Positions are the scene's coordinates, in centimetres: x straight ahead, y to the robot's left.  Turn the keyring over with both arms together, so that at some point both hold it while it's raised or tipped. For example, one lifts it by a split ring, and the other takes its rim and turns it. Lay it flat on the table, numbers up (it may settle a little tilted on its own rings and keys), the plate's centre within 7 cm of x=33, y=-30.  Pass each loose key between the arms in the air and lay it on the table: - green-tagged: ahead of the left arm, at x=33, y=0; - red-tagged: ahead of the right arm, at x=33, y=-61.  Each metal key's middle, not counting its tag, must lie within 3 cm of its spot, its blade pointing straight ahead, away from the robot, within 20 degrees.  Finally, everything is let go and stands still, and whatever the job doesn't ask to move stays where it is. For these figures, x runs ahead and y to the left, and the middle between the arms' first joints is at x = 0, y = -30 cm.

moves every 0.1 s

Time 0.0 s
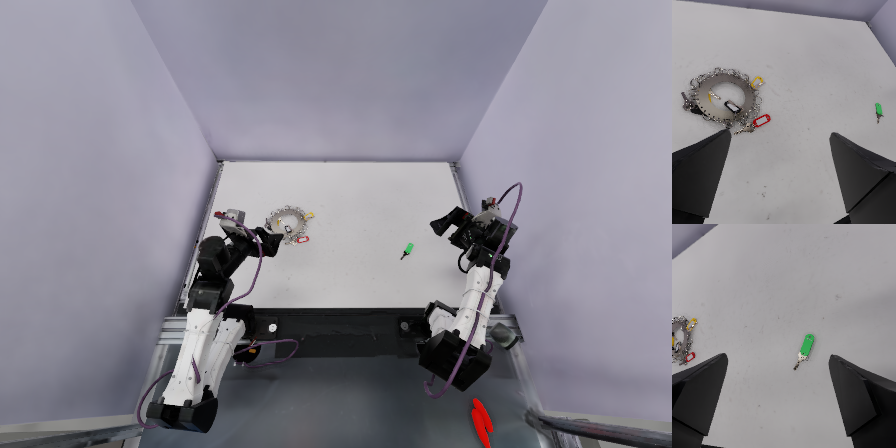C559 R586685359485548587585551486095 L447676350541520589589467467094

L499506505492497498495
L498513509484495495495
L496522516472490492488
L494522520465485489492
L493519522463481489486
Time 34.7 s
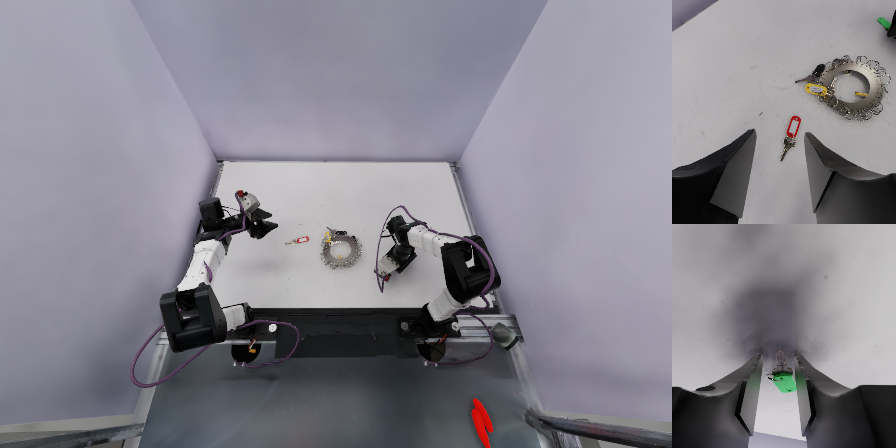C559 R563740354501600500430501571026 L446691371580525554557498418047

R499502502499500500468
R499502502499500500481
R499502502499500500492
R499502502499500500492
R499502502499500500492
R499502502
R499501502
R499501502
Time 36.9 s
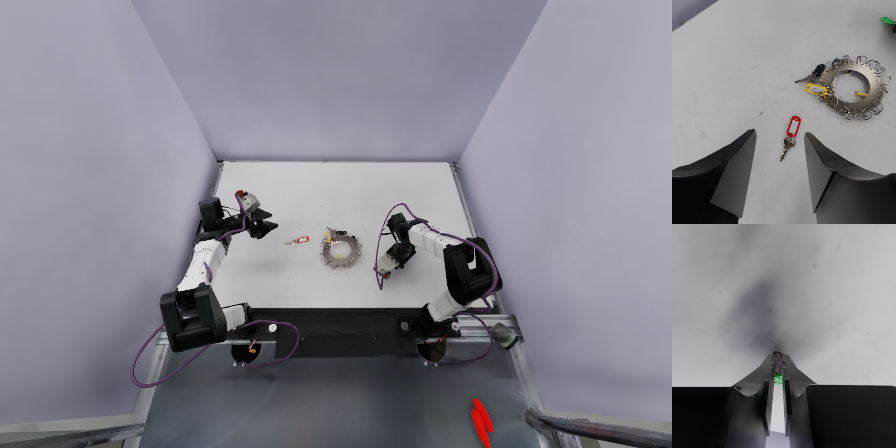C559 R561734355498600503432497573009 L446691371580525554557498418047

R465423503514521525492 L506499497502502499500
R451431497512524535492 L512499495504504499500
R438445490505524544492 L523498489507508497500
R430451490502522550492 L532499482509512495500
R422449494498517555492 L543500474511516493500
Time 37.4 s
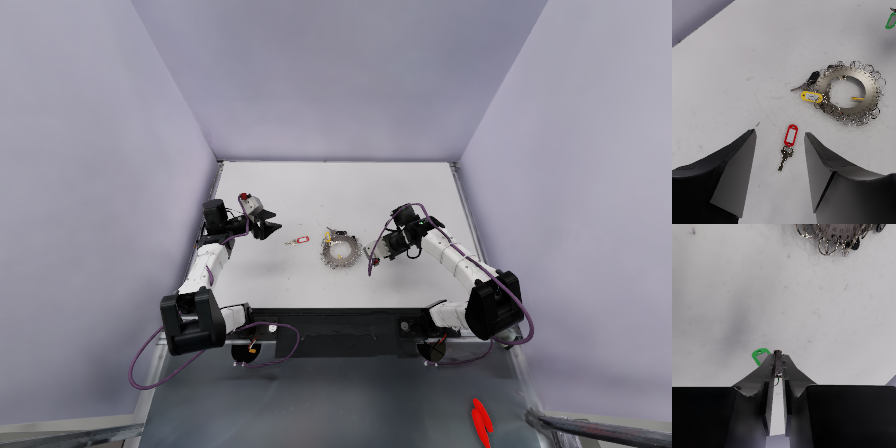C559 R546714355466592519457467584009 L450690370583521552553503415047

R417446497496513558492 L548497472514518492500
R413444496491505559492 L551494471517519491500
R410441495488498560492 L552491472519520491500
R408435495485489557492 L549488474519518491500
R408432494483482554492 L546489476518517491500
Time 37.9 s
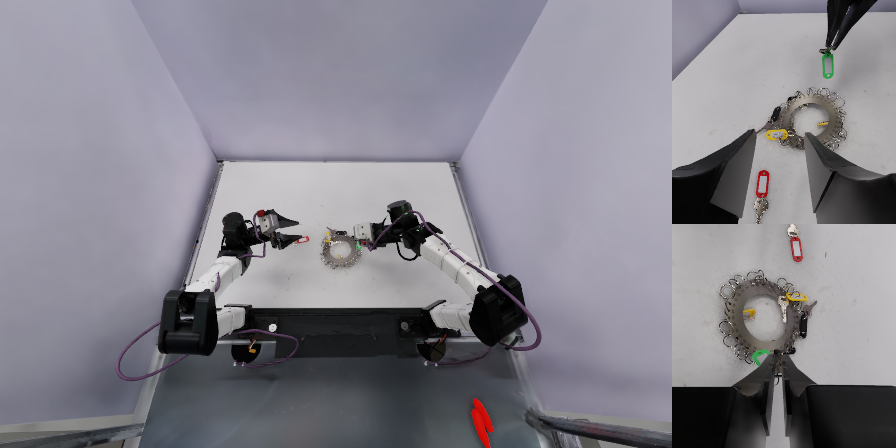C559 R514699355415551513491462592009 L471689359595503529529517406047

R419436493484478545492 L537492480515513492500
R430435493488477538492 L530494483512510493500
R450436494495481529492 L520495488509506495500
R465441495500485522492 L514497491506504496500
R481454495503491515492 L508502494502501497500
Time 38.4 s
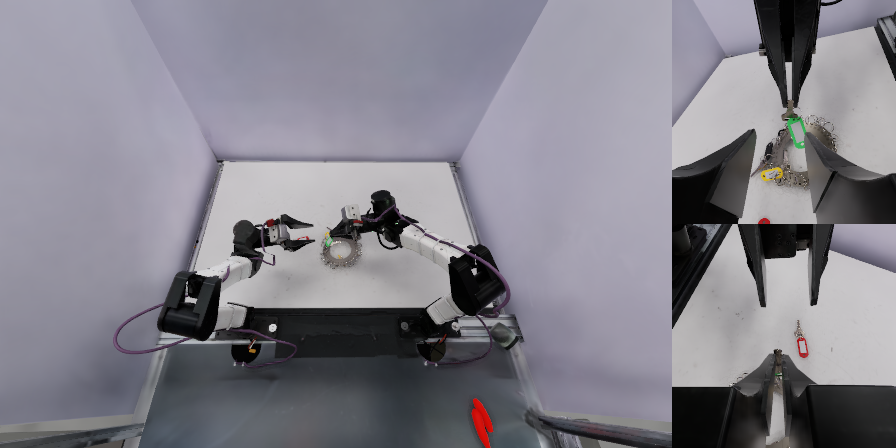C559 R493688354403520489484475596009 L481685354599494515516530406047

R490465495504494510492 L504506496
R494473496504497507492 L502508496497499499500
R496477497504498505492 L501509497496498500500
R496479498504498505492 L501510497495498500500
R496480498504499504492 L501511497495498500500
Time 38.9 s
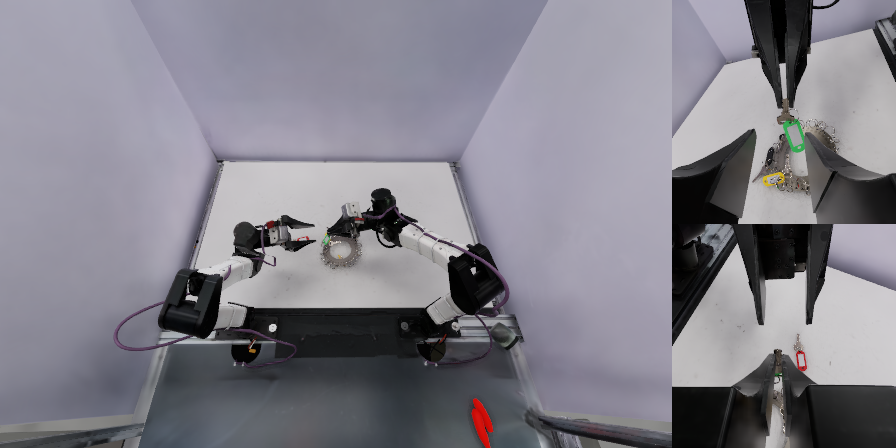C559 R491684353402515486482474595009 L482685353599493514515532406047

R497482499504499504492 L501509498496498500500
R498485499503500503492 L500505501497498500500
R500489499502500502492 L499501503
R501493499 L499501503
R501495499 L499501502
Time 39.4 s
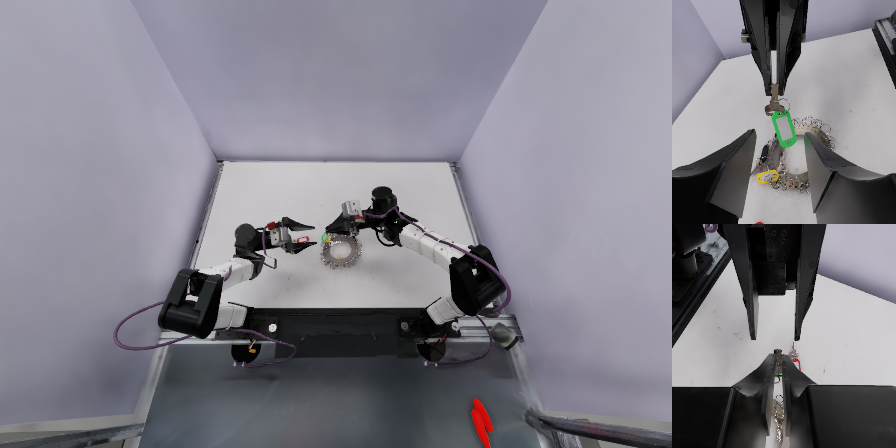C559 R490680353402513486482472594009 L482686353599493515517530406047

R501498500
hold
hold
hold
hold
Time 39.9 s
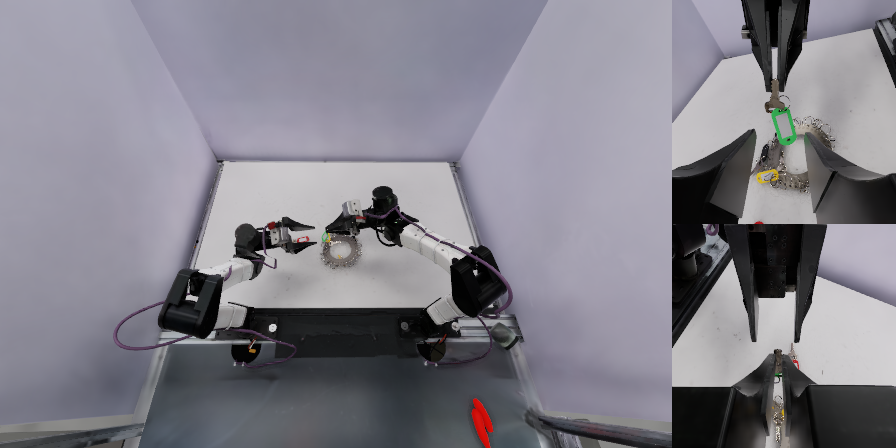C559 R491680353402512486483471594009 L482686353599493516517529406047

hold
hold
L510501503502500500500
L520503507504499501500
L527501510505499501500
L528497512507498501500
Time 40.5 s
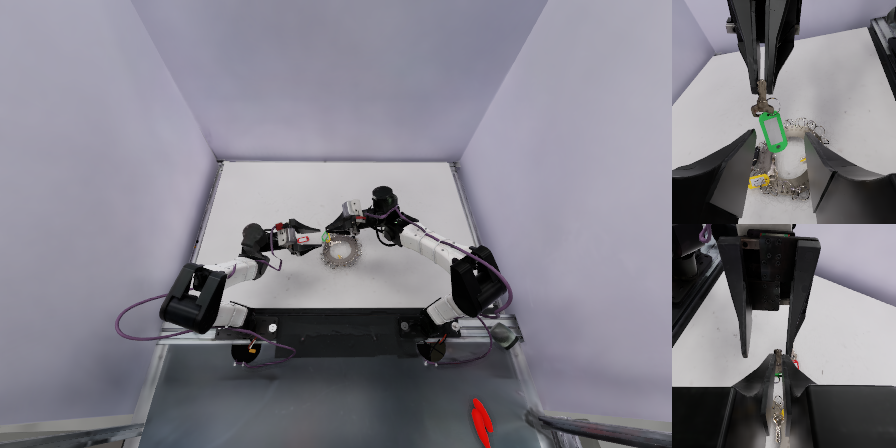C559 R491680353402512486483471594009 L487690352599495514515526405047

L525489515509497500500
L524486515509496499500
L516488512508497499500
L510488510508498499500
R497500496 L507487507508499499500
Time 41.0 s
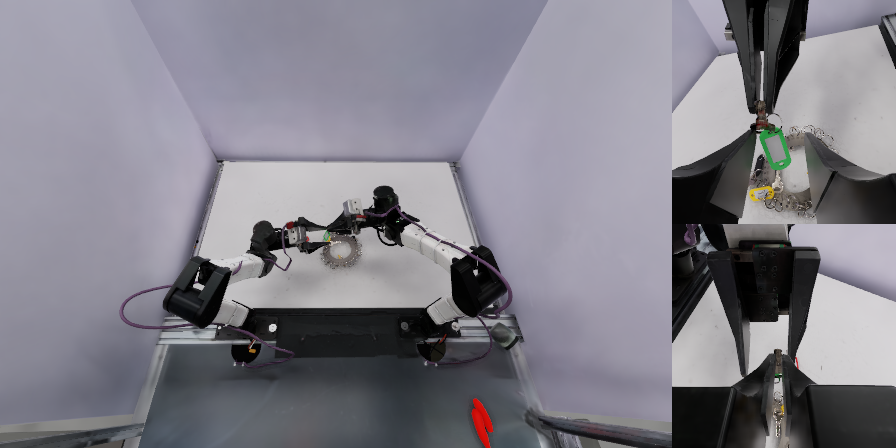C559 R491680354402513488484472595009 L493690355599496517517528406047

R497499496 L506486506508500499500
R497499496 L506486506507500499500
R497499495 L506486506507500499500
R497500495 L505487505507500498500
R498500495 L504488504506500498500
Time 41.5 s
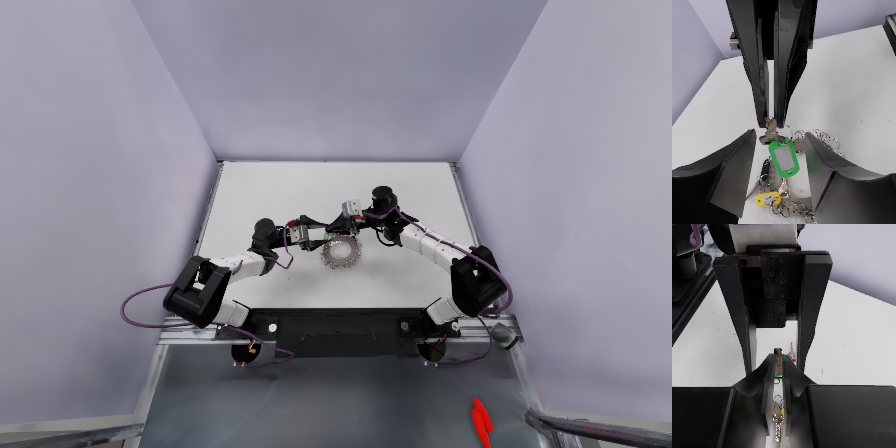C559 R490680352402512484481471594009 L494688356599495516517532407047

L501494501504500499500
R505502508500503500492 L497499500
R505502509500504500492 L497501500
R504502507500503500492 L497501499
R503503506500503499492 L498501499
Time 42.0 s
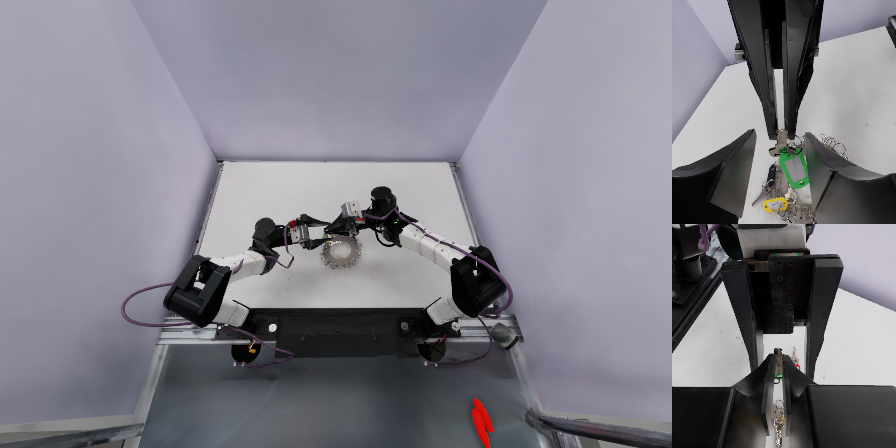C559 R490679352402512483481470593009 L495686357598494516517535408047

R502503504 L499502498
R501504502 L499502498
R501504502 L499502498
R501504502 L499502498
R501503501 L499502498
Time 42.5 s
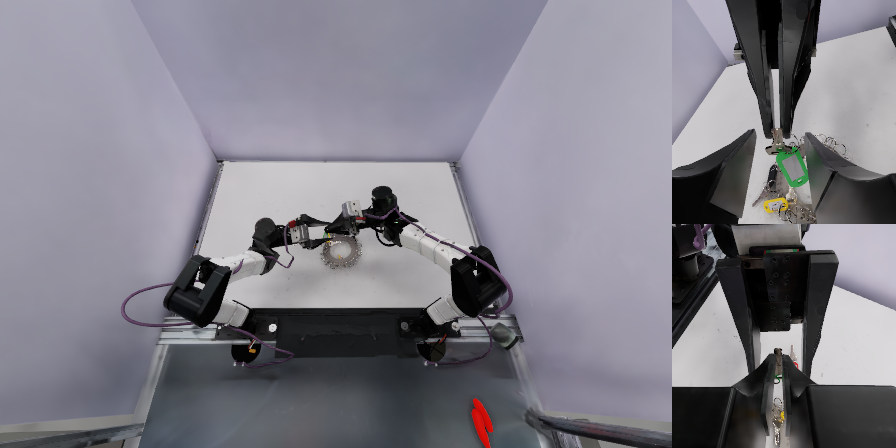C559 R490679353402512485482470594009 L495686357598493516517535408048

R501503500 L499502498
R501503500 L499502498
L499502498
L499502498
hold
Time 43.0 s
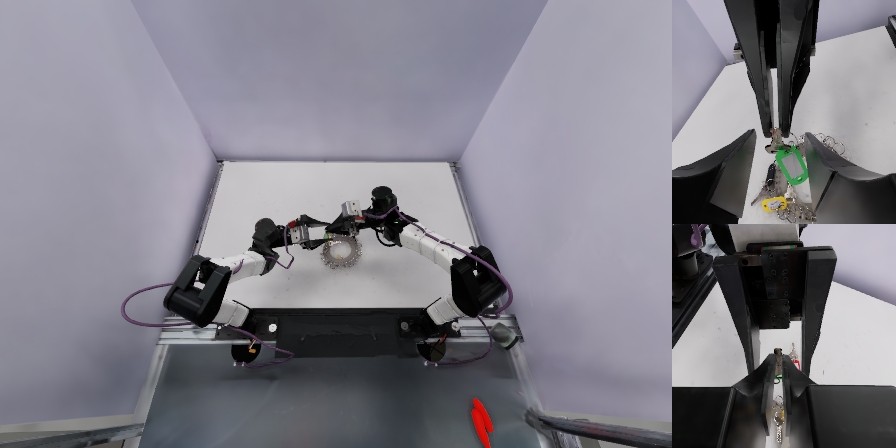C559 R490680353402513485482471594009 L495687356599494516517535408048

hold
hold
hold
L500500500500500500460
L500501500499500500460
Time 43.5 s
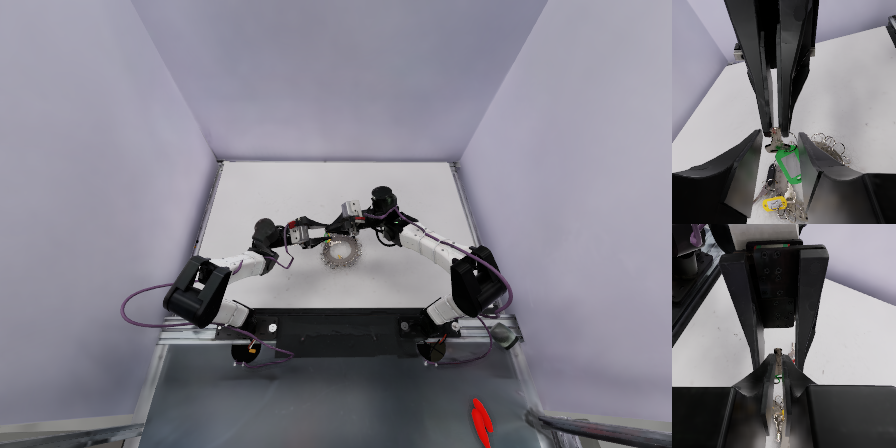C559 R490680353402513485482471594009 L495687356599494516517535408033

L500501500499500500465
L500500501500500500472
L500500501500500500472
L500500500500500500472
hold
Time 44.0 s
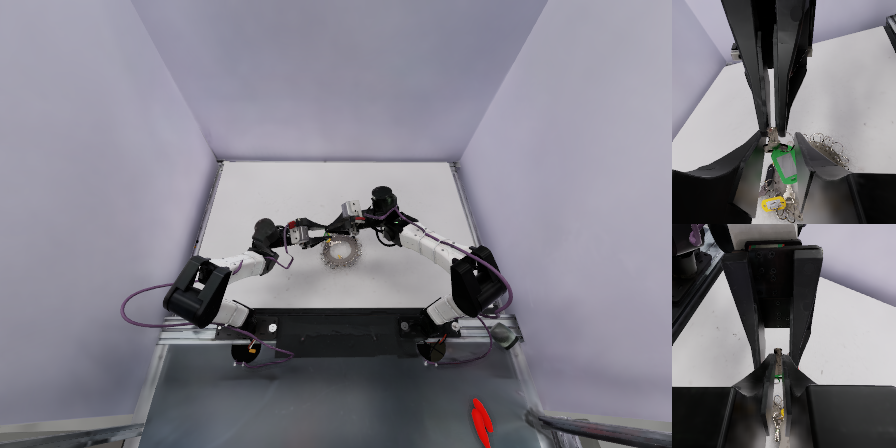C559 R490680353402513486482470594009 L495687356599494515517535408029

hold
hold
hold
R500500499499500500514
R500500499499500500510
R500500499499500500509
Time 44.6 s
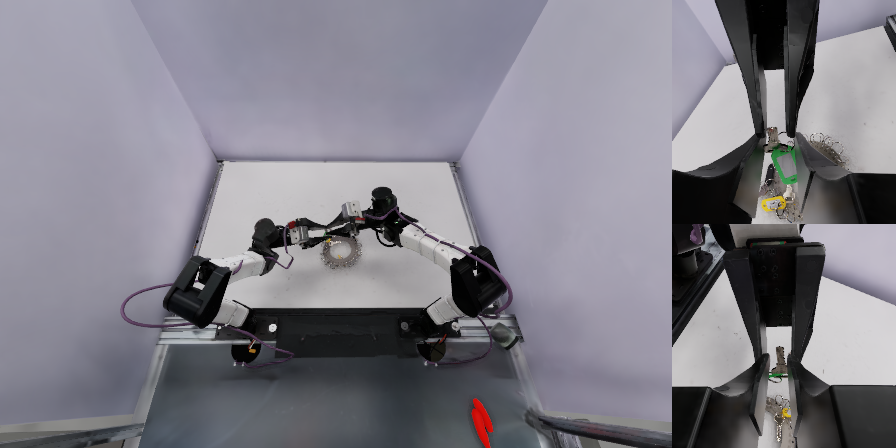C559 R490681353402513485482471594019 L495687356599494516517535408029

R499498500
R499497500
R499497500
R512496502 L486503499498498500490
R525494504 L471505497496496500490
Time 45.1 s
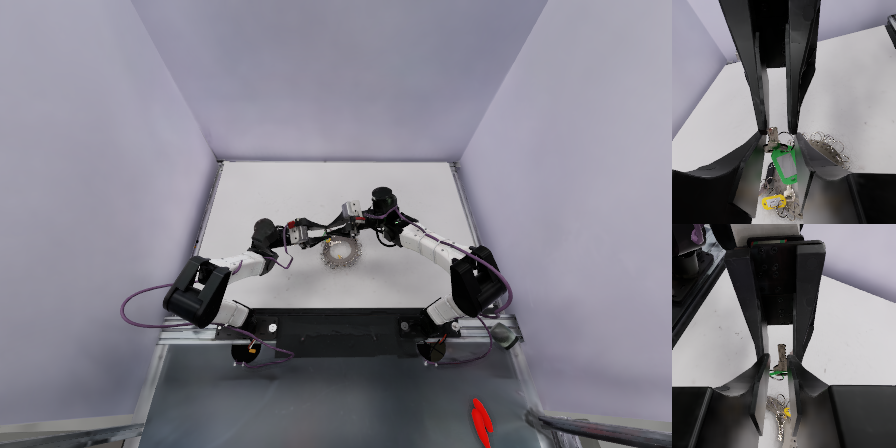C559 R492681353402513486483472595019 L493688356598494518518534408029

R546497512500505501507 L453515498487486501490
R561500515500509500507 L445521498479477502490
R564507516499513500516 L445529500471471504490
R561511517499515499511 L445538505465465505490
R545513512498512499512 L444549509460461507490
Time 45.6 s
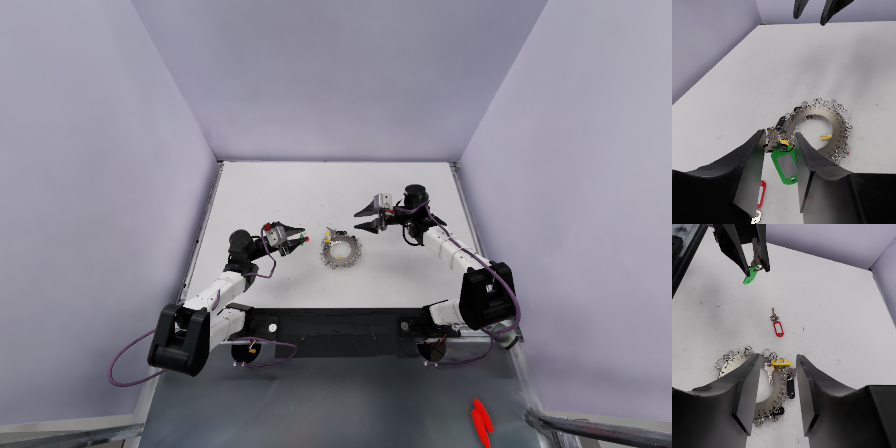C559 R513680362401513503500473596035 L474689356590499543542522412029

R532511509499509499505 L441560509456459508490
R516507503500503500500 L438566507454458509490
R506504498 L436566505455457510490
R501501496 L435560504457457512490
R500500496 L434548504461458514490
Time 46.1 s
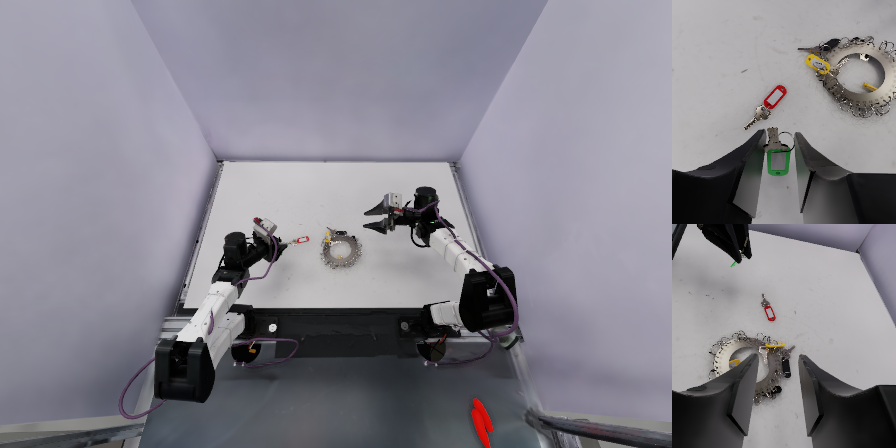C559 R521683365402513512508476597039 L450709358554539575583491445029

R500500497 L434541506463459516490
R500500497 L434541506463461518490
R500501497 L440544507460466519490
R500501498 L445544508458470519490
L460540513459480516490
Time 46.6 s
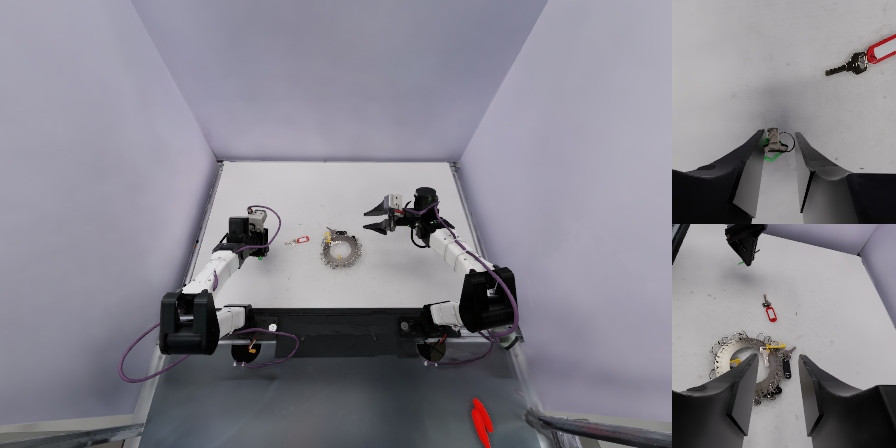C559 R521683364401513510507474596039 L430727362512581558599494488029

L473534517460487512490
L485528516462493508490
L491525513463497505490
L494518506467498504490
L496514501469499503490
